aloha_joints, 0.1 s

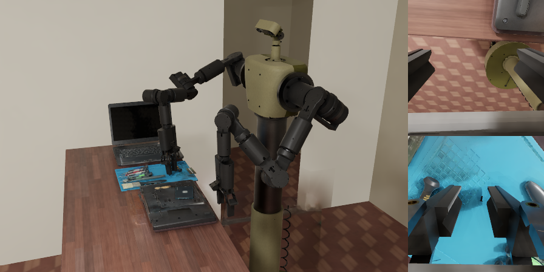R joints -21 102 46 -39 43 101 -91, 465 -64 31, -7 8 -99, 78 63 0, 28. L joints -126 -79 112 -110 -35 138 -39, 400 413 68, -5 -1 -100, 0 -100 1, 78. Camera 941 1679 852, -32 -88 -34, -94 34 0
[-2.192, -1.380, 1.958, -1.927, -0.608, 2.416, -0.678, 1.00, -0.372, 1.783, 0.807, -0.673, 0.751, 1.755, -1.592, 0.36]

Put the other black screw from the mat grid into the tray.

[-2.197, -1.384, 1.961, -1.923, -0.607, 2.417, -0.682, 1.00, -0.367, 1.805, 0.816, -0.608, 0.734, 1.718, -1.619, 0.29]
